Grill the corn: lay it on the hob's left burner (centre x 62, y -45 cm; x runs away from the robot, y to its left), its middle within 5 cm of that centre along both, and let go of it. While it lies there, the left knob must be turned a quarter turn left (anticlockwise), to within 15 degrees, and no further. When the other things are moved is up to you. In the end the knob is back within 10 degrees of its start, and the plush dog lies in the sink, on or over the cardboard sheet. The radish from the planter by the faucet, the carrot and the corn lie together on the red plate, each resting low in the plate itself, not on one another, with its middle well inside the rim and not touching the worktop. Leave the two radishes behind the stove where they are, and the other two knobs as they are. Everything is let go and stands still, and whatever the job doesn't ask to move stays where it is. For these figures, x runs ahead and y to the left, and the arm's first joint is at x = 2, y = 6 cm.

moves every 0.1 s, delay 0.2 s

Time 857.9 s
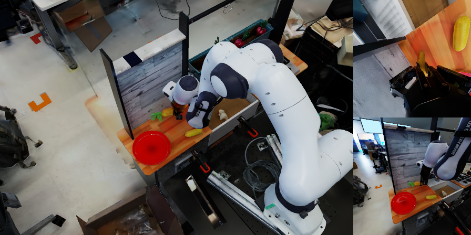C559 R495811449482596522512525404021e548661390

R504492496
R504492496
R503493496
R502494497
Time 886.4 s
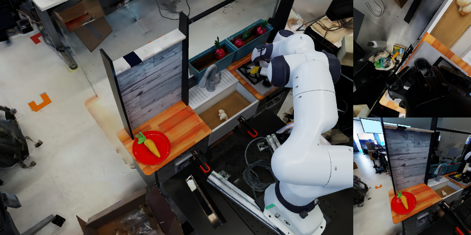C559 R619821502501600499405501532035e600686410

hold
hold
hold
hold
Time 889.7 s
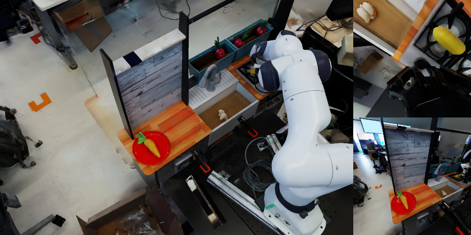C559 R619821503500600501530499595034e593687410

hold
hold
hold
hold
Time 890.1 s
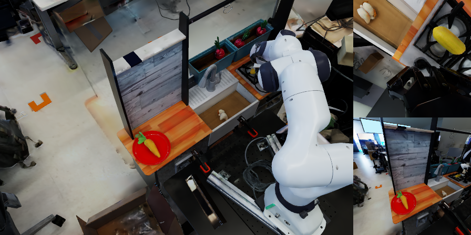C559 R619821503500600500530500595034e593688410

hold
R500494499500500500522
R500487499500500500522
R499470501500500500522
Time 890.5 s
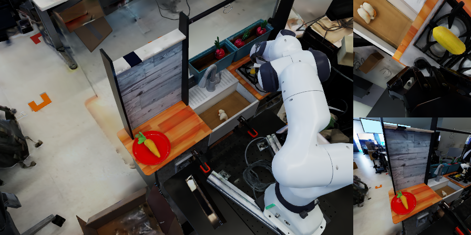C559 R619821503500600500530500595034e593688410

R496452507502500500513
R490447513505491501518
R486448515508482502513
R483458516511469503511
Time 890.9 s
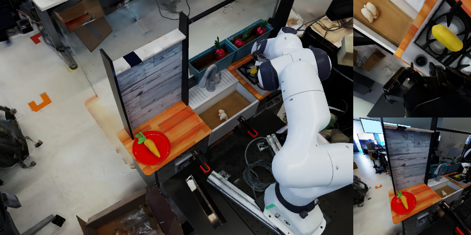C559 R620814504501600498530502595059e592684410

R483468517513461503500
R481475522515455503500
R482478525516453502500
R483479528517454502500
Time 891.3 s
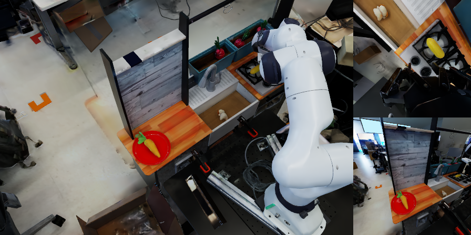C559 R616805508497600505499495600069e592676409

R484478529517457502500
R487479526515463502500
R489479525514468501500
R492481523512476500500
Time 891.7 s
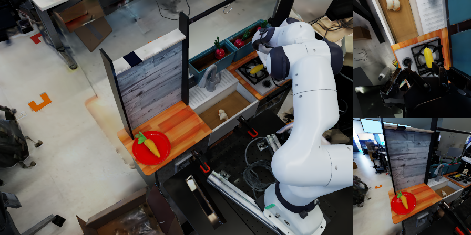C559 R611803512489599513459484590069e597674409

R494482522511482500500
R496484520509489499500
R498486518508493499500
R500486517508495499500
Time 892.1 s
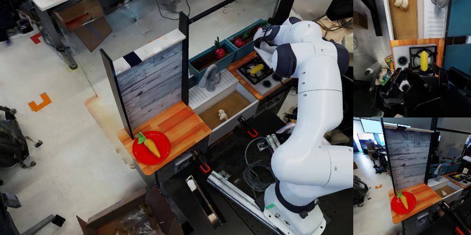C559 R609801514484598515444479580069e600673409

R500487517508496499500
R501487516507496499500
R501488513506497499500
R501491508504498499500
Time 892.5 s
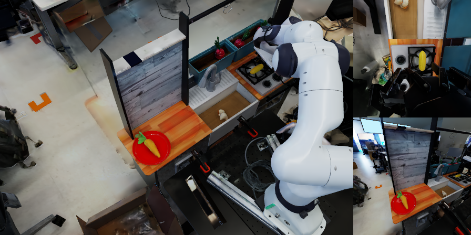C559 R609800516484597517442477578069e601673409

R500495504
hold
R499502498
R500503497
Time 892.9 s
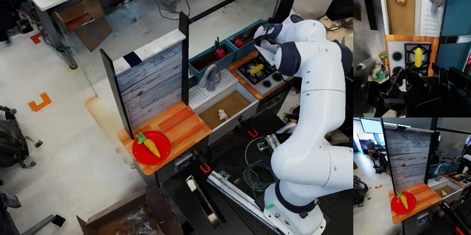C559 R609797519484597521440474576069e602672409

R501503497
R501502497
R501501498
hold
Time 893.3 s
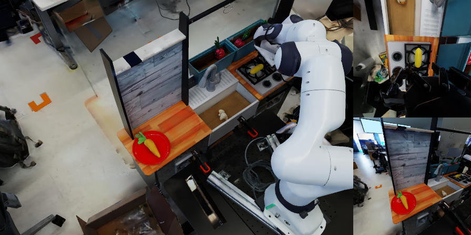C559 R609798519484597521440474576069e602672409

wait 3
R499507501
R497514503
R495525506
R494535509
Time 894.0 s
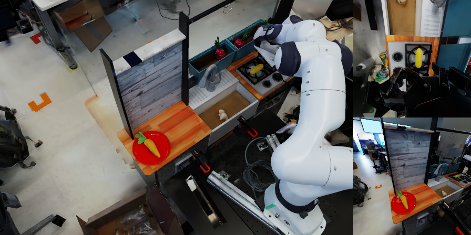C559 R609798518485597521440474576069e602673409

R493537513
R494536516
R494532517
R495529518
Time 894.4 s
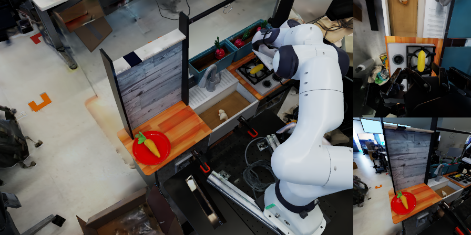C559 R607806517485597519439476575069e601678409

R495525517
R495523516
R495517513
R495512511
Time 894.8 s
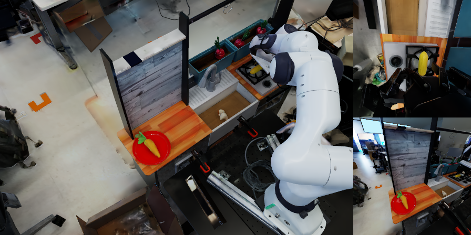C559 R607812519485597520438475575069e601686410

R496508509
R496506508
R496505507499502501460
R497503507500502501460
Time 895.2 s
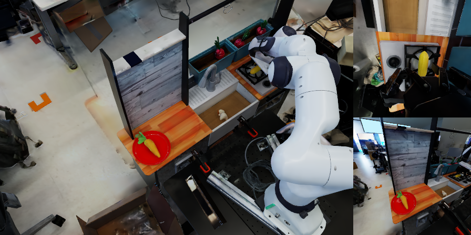C559 R607815520485597520439475575069e601690410

R498500509501501500460
R499496508501500500460
R500497506501500500460
R500498503501500500463
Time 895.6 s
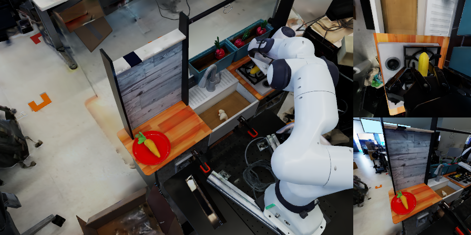C559 R606816521485597520440475576037e601692410

R501498501500500500470
R501498500500500500472
R501498499500500500472
R501498499500500500472
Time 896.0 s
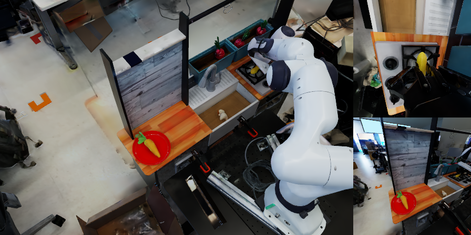C559 R605816522484597521440474576028e601693410

R501498499
R501498499
R501498499
R501498499
R502493498
R503487497
R504477494
R505469491
R505469488
R504472487
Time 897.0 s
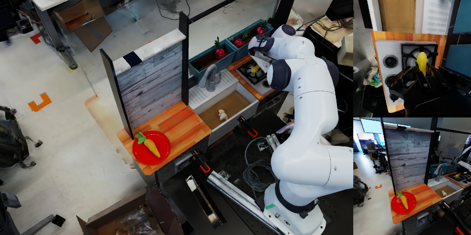C559 R606812523485597521440474576028e601690410

R502482487
R500490488
R500496490
R500498492
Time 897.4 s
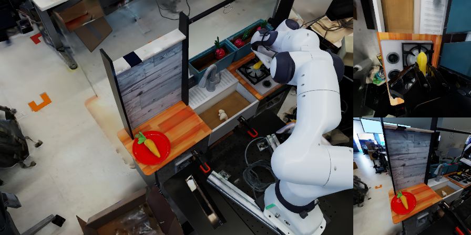C559 R608806522485597520441474577028e602683410

R499498493
R499498494
R498498495
R497498498
